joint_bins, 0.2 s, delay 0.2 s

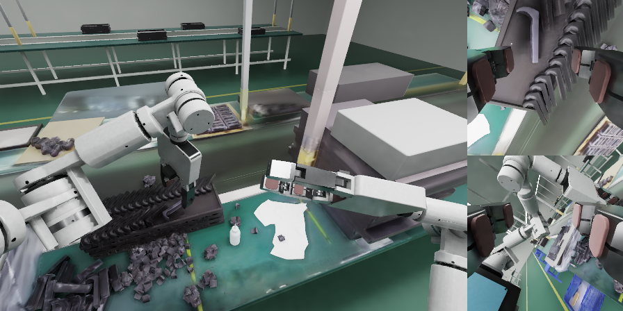R joints 116 -84 -68 -94 98 99 0, 419 -75 451, 18 98 10, 51 -1 -86, 101. L joints -154 -100 151 -71 -36 115 160, 617 210 178, 18 19 -96, 67 70 26, 101. Torso joints 332. Base. Camera 58 1 789, 79 0 -61, 1 -100 1

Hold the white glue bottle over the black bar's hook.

128 128 128 128 128 128 128 255 138 135 136 92 141 133 109 253 128 128 128 128
